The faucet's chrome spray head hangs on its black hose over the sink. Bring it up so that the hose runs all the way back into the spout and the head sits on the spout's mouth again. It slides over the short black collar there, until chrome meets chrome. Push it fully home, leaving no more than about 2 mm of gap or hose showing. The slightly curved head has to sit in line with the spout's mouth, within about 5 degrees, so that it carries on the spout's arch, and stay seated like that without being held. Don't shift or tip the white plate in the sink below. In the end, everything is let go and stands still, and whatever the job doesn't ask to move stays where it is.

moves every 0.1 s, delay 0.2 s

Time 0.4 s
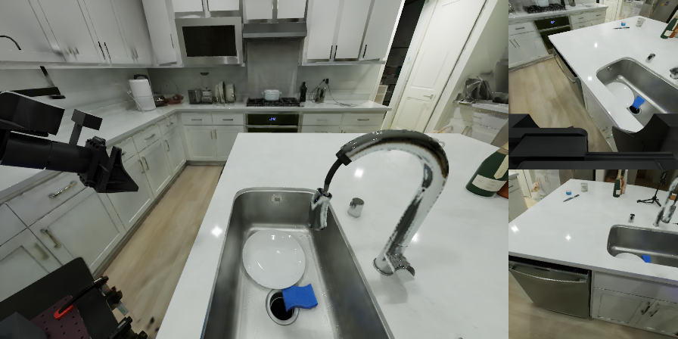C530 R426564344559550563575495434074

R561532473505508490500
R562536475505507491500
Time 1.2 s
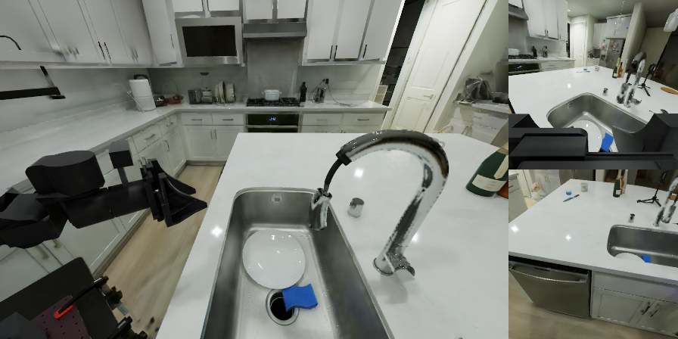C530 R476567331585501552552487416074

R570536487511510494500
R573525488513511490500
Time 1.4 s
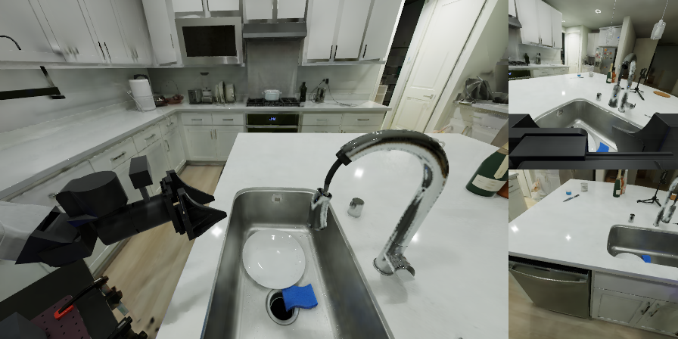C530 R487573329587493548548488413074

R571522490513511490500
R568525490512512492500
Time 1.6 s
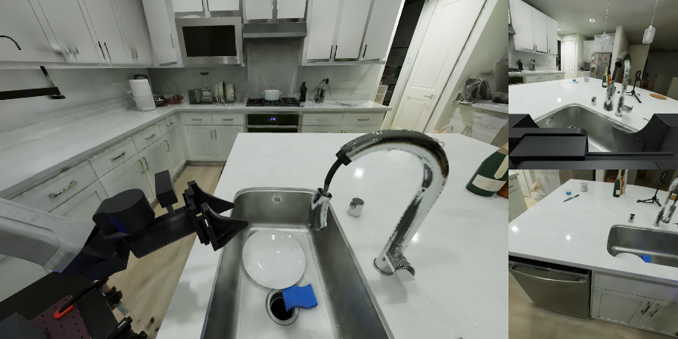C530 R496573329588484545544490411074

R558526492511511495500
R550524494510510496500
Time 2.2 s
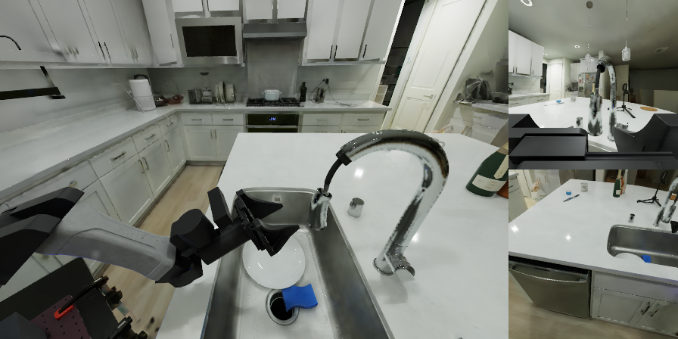C530 R521576329588463530531497405074

R505522497501502504500
R504522497501501504500
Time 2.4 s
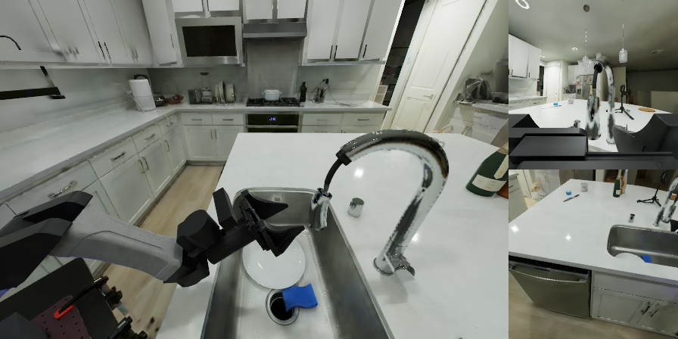C530 R523575329588461528530498405074

R504522497501501504500
R504522498500501504500
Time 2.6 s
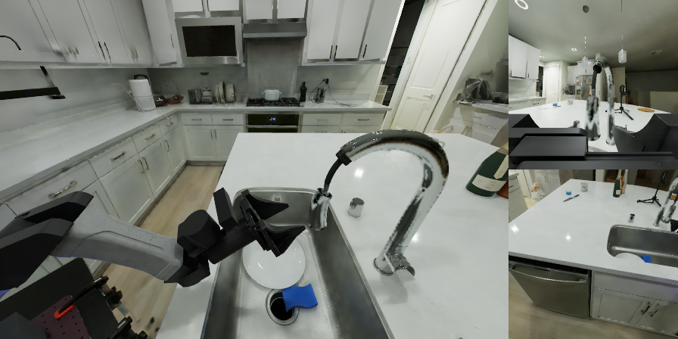C530 R523575329588461528530498404074

R503521498500501504500
R502513498
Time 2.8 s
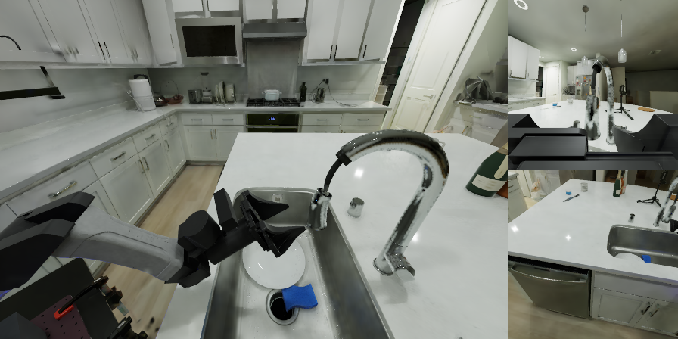C530 R524579329589463528529499404074

R501505498
R500501498
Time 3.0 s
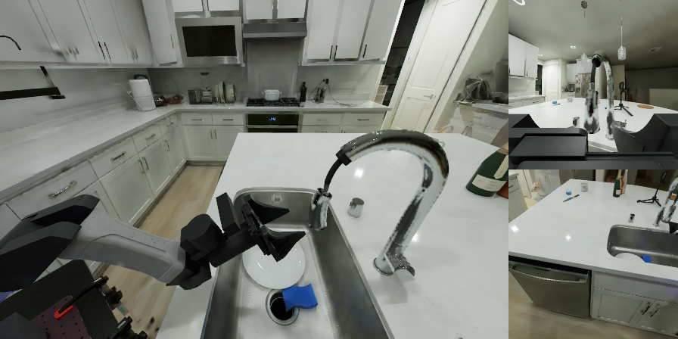C530 R524581329589464527529499404074

hold
hold
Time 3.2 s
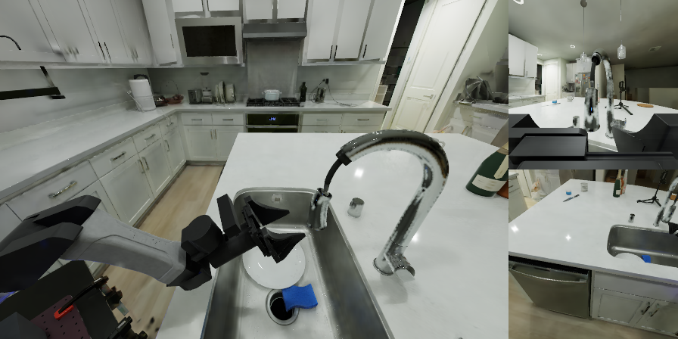C530 R524581328589464527529500404074

R513501504500500497500
R524500509501500495500
R522502509500500496500
R519505509500500497500
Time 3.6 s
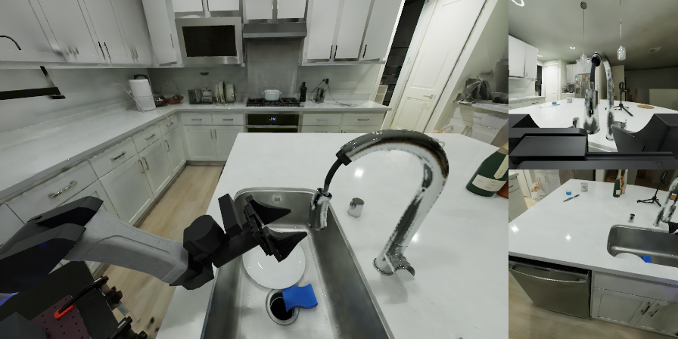C530 R527579330588460527529500404074

R518502509500500496500
R518500509500500496500
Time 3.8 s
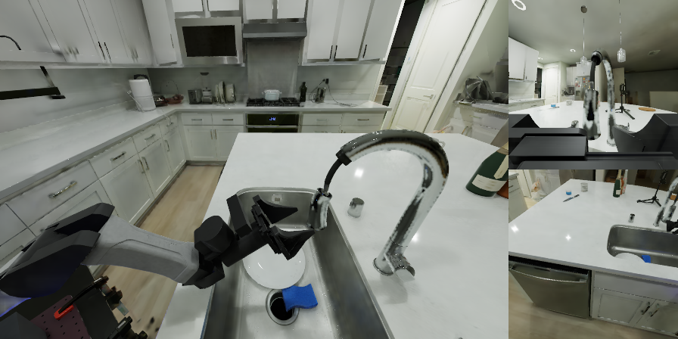C530 R531581331587459526529500404074

R515501509499500497500
R510502507
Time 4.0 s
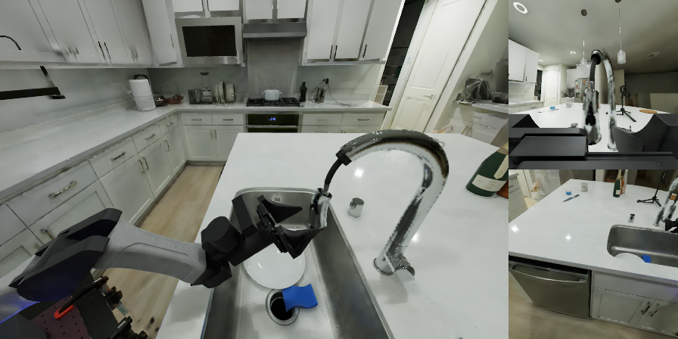C530 R535580332586456526529500404074

R508501507499499498500
R507501507499499498500
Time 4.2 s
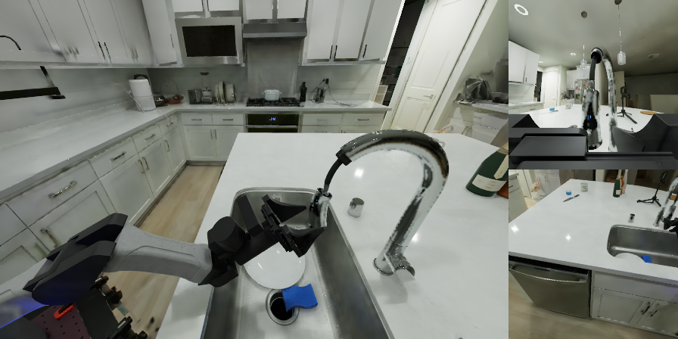C530 R537580333585455526529500404074

R507502507498499498500
R508504507498499498500
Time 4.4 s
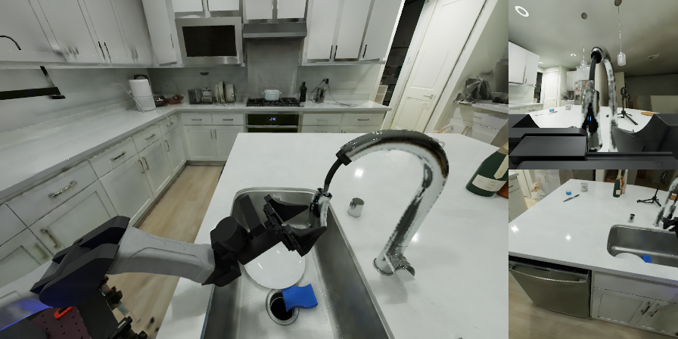C530 R538580333584453526529500404074

R508504507
R506504506
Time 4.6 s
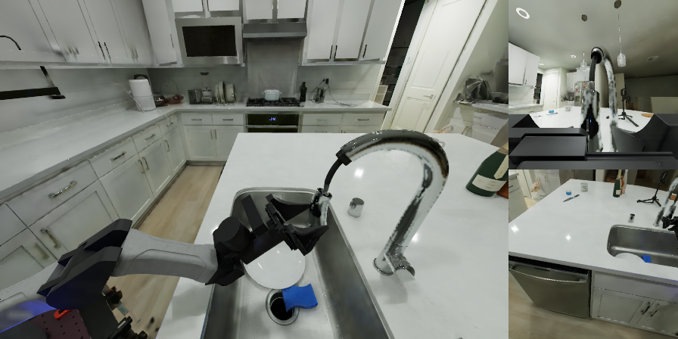C530 R540580333584452525529500404074

R503503505
R501501504
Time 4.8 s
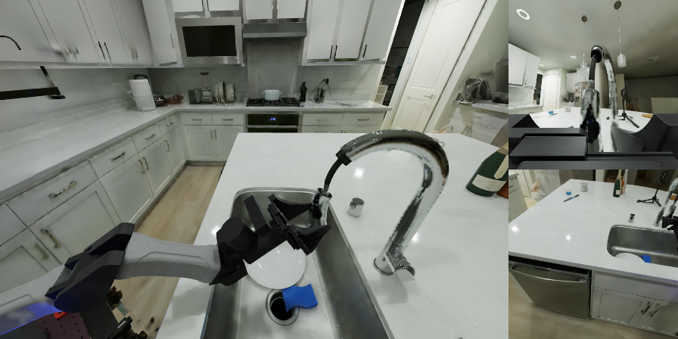C530 R540581334584452525529500404074

R500502504
R500503504
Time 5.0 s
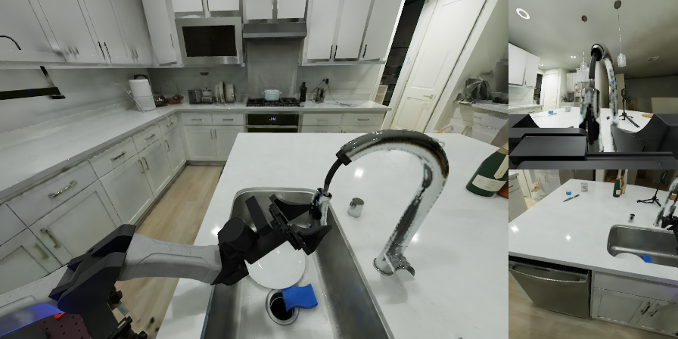C530 R541580334584452525529500404074

R500503504
R500503504
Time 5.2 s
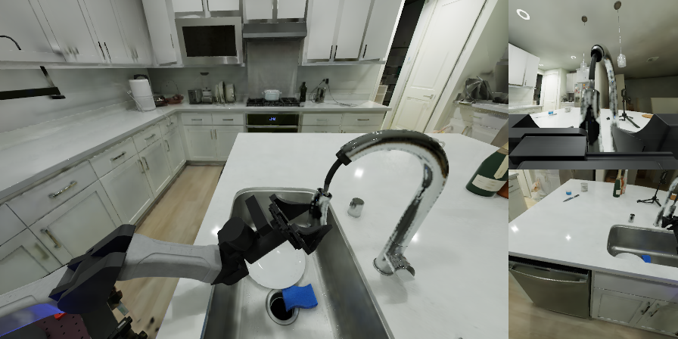C530 R541580334584452525529500404074

R500502504
R500501504
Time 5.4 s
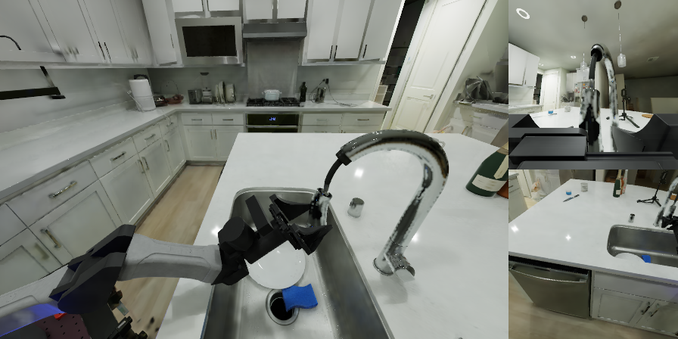C530 R541581334584452525529499404074

R499500503
R499500503
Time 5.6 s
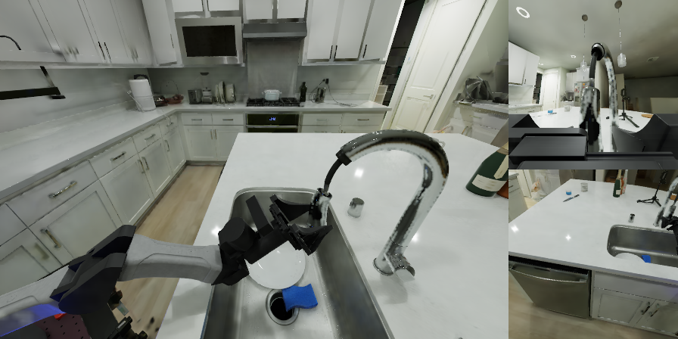C530 R541581334584452526529499404074

hold
hold
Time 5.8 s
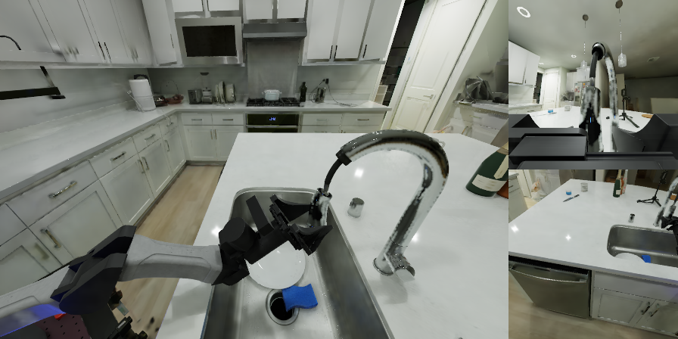C530 R541581334584452526529498404074

hold
R500500500500500499460
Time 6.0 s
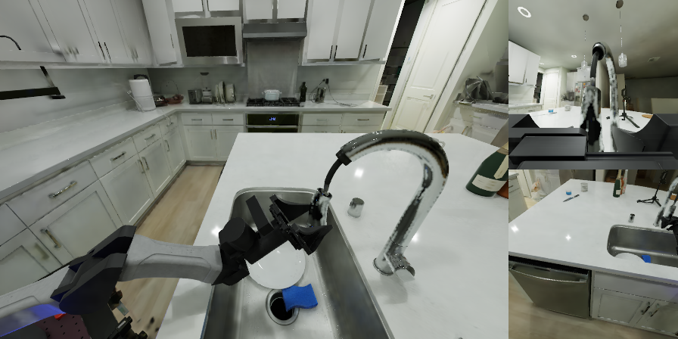C530 R541581334584452526529498404074

R500500500500500499460
R500500500500500499460
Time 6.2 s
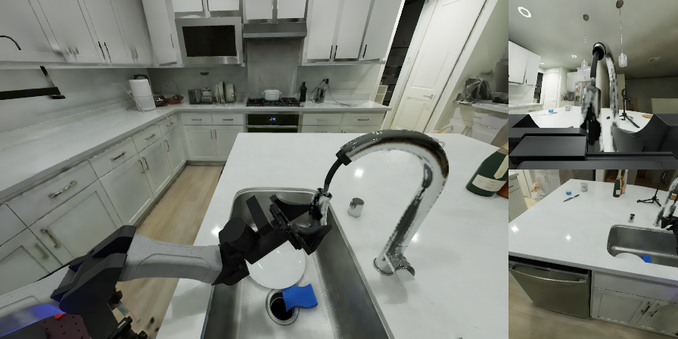C530 R541581334584452527529498404049

R500499499501501500461
R500499499501501500462
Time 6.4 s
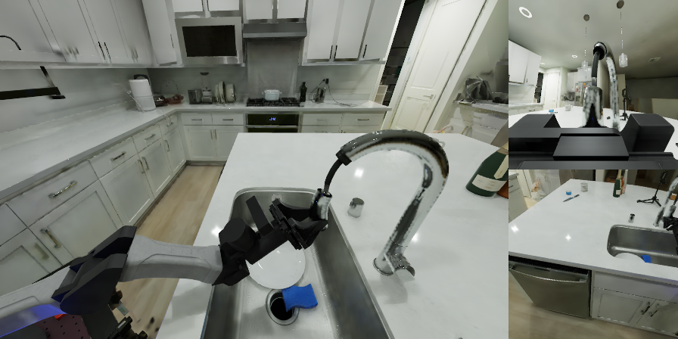C530 R541581335584452527530498404039

R500499498501501500462
R500499498
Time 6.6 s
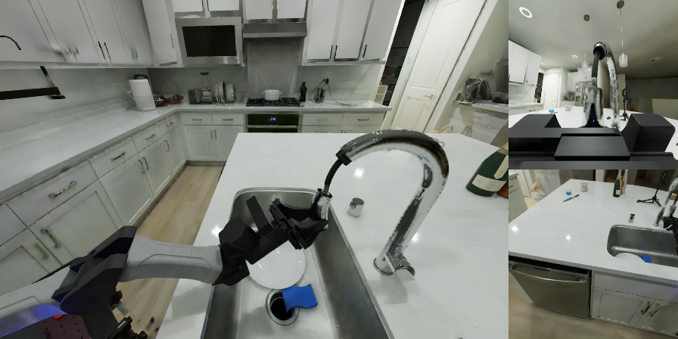C530 R541581335584452527530498404039

R497494500501501503490
R493489501501502507490
R490481499501504511490
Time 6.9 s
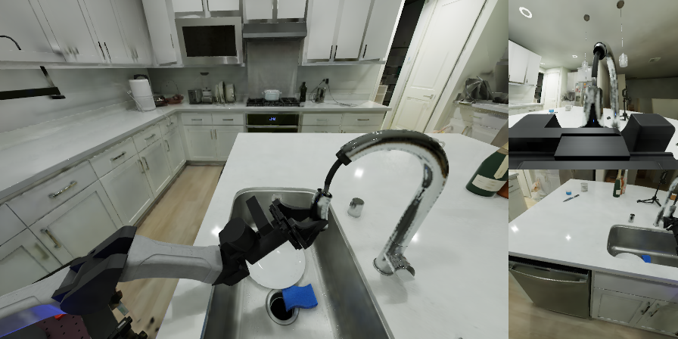C530 R541581335584452527529498404039

R488470500502505512490
R488461500503506512490
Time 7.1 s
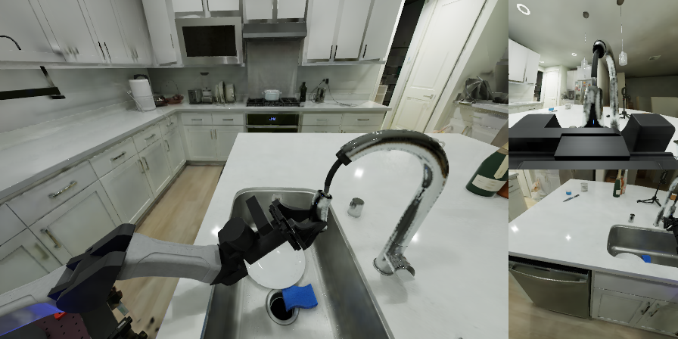C530 R540582334587458526528499404039

R487453500505506510490
R487444500506506509490
